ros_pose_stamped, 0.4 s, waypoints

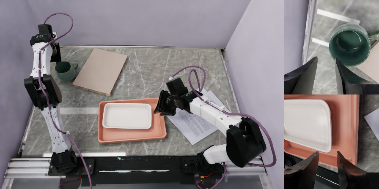R 242 -103 109, 35 41 -84, -5 -89 -45, 36. L 525 461 143, 43 31 -85, 25 -94 -22, 35. Camera -190 6 966, 52 -3 -85, -2 -100 2
right_pose: {position: {x: 0.2416, y: -0.1032, z: 0.1085}, orientation: {x: -0.957, y: 0.065, z: -0.170, w: 0.225}}
right_gripper: {position: 0.0360}
left_pose: {position: {x: 0.5246, y: 0.4609, z: 0.1434}, orientation: {x: -0.957, y: -0.096, z: -0.237, w: 0.138}}
left_gripper: {position: 0.0354}

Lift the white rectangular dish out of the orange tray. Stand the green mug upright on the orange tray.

right_pose: {position: {x: 0.2504, y: -0.0676, z: 0.0438}, orientation: {x: -0.957, y: 0.053, z: -0.167, w: 0.229}}
right_gripper: {position: 0.0359}
left_pose: {position: {x: 0.5331, y: 0.4695, z: 0.0824}, orientation: {x: -0.958, y: -0.094, z: -0.232, w: 0.138}}
left_gripper: {position: 0.0360}
